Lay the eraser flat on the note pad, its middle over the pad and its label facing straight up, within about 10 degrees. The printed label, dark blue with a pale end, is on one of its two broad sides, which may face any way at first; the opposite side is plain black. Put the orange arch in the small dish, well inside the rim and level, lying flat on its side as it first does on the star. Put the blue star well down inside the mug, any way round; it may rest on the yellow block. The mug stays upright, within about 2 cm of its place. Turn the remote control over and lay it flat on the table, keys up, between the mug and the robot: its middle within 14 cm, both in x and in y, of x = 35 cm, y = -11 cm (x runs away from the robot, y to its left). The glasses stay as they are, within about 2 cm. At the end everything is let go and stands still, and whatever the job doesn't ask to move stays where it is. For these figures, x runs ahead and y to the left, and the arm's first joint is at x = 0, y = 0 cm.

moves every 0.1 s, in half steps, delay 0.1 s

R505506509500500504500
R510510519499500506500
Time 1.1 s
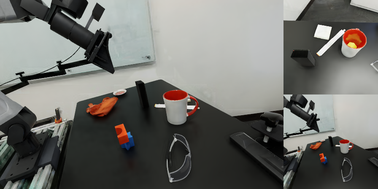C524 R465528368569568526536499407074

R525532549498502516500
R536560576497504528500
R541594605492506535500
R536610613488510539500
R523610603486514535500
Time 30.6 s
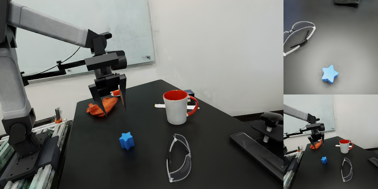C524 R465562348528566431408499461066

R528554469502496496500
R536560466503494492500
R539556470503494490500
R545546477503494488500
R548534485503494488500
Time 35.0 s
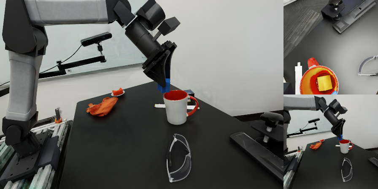C524 R511545359558578476452509413038

R521506526494444515490
R497508510495464513490
R492498501495480508490
R490492497498490504490
R492490495
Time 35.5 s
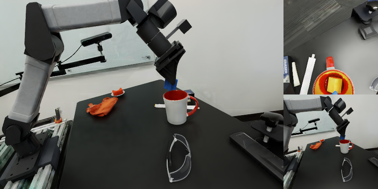C524 R517546365557582495483506402038

R495488493
R495488493
R495488493
R498488496
R500486498
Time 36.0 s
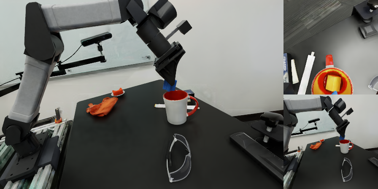C524 R516547364556583495485505401038

R502486500
R502486500
R502490500
R500492500
R500492500
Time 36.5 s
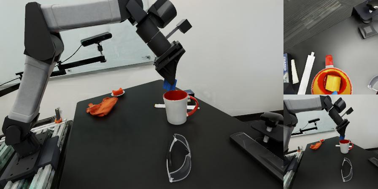C524 R516546364556583495485505401038

R500492500
R500492500
R500492500
R500492500
R500494500
R500494500
R500494500
R500494500
R500496500
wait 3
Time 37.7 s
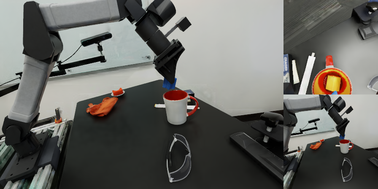C524 R516545364557582496485505401038

hold
R504506500
R508508499
R516518498500500502490
R525528495500500504490
R529546495497500510490
R523574494496500518490
R506604497493498527490
R492616497493498531490
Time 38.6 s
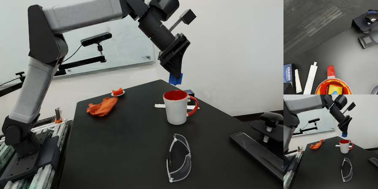C524 R522543364560580496484507402038

R490608499493498529490
R494594499493498523490
R496582500496498518490
R498578500496498514490
R498578500496498514490
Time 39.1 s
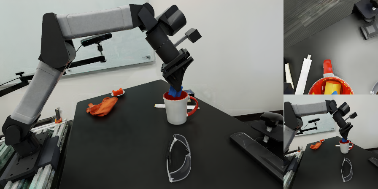C524 R521553363552585494484503401038

R498580500497498512490
R504568500497498508490
R506564501497498508490
R508548503
R510544503
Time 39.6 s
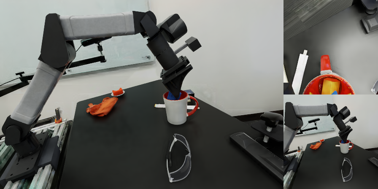C524 R519558363549587493484501401038

R510544503
R510544503
R508544503
R504538500
R500522500
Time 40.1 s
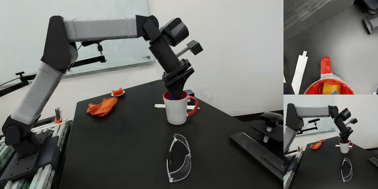C524 R520562363548587493484501401038

hold
R500494500
R498496500
R498496500
R496496500
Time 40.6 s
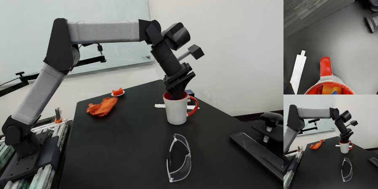C524 R521564363547588493484500401038

R496496500
R498496502
R500492502
R500490500
R500490500
R500490502
R500490500
R500492500
R500492500
R500492500
R500492500
R500492502
R500492500
R500492500502500498514
R500492502502500498513
R500492500502500498513
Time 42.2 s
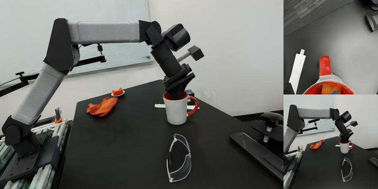C524 R520565363547588493484500401044

R500494500
R500496498
R500498498
R500488498
R498476498
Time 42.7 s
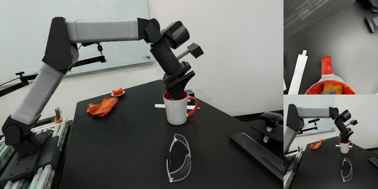C524 R521563364548588494485501401050

R498454498500500496500
R496440498500500496500
R493432493501500492500
R495418489501500488500
R517434472502500480500
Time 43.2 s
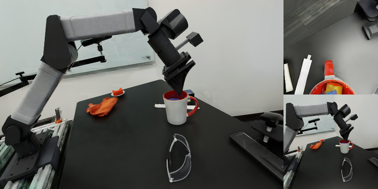C524 R522554364553585495485503401050

R539452454503500472500
R573486423502498462500
R597516402499498454500
R604540391495496449500
R604546391492494447500
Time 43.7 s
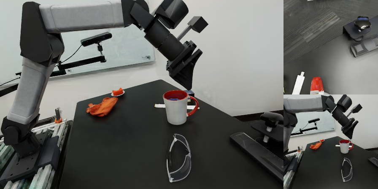C524 R528549351567574495484507402050

R588552395490492447500
R578548398488492446500
R557544406486492448500
R542538408483492452500
R533522435484494460500
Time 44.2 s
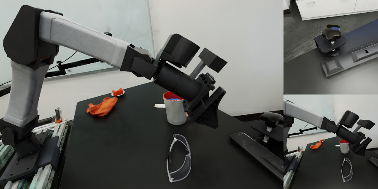C524 R536567327581559491485505401050

R529506457487494468500
R528494483490494477500
R521500496494494485500
R512512503497494494500
R504520504
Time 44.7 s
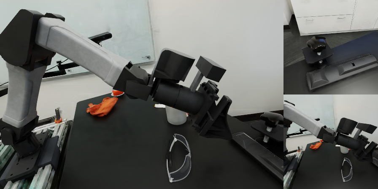C524 R540567319589544489487501401050

R502526504
R500528504
R500528502
R498528502
R498528502
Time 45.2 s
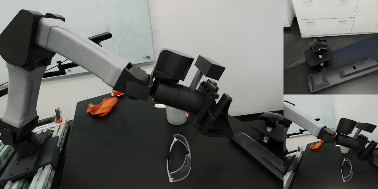C524 R540566320590542490488501401050

R498528502
R496524502
R498516500
R498506500
hold
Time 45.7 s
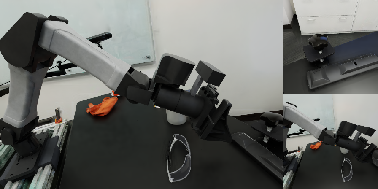C524 R540569320589544490489501401050

hold
hold
R506498501500500500460
R512498499500500500460
R532500497500500500464
R551498495500500498486
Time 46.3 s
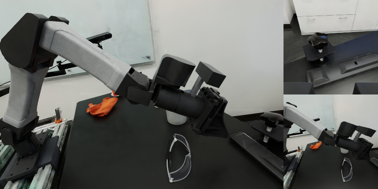C524 R540571320589545490489501401007

R569494491
R573496492
R573504492
R567514493501500506500
R555526494501500508500
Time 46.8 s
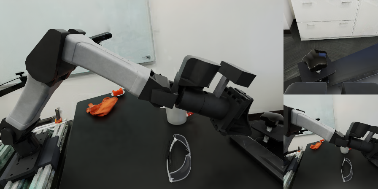C524 R556571318591540490489501401000

R545534495501500510500
R526540497501500510500
R514542500501500510500
R502538500501500510500
R500530500501500506500
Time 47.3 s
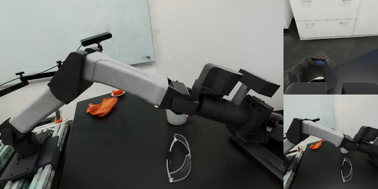C524 R564578317590542490489501401000

R500520500
R502512500
R502508500
R502510500
R502510500
R502510500
R502508500
R502510500
